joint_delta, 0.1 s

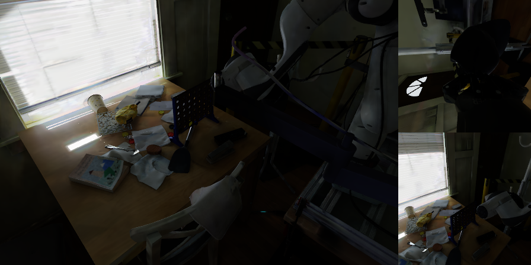R joints 10 13 11 -129 -67 92 57, 486 -72 249, 3 -95 -32, 1 32 -95, 13. Camera -19 880 784, 52 -57 -63, -73 -68 1

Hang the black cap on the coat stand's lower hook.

R495538486504470496533487
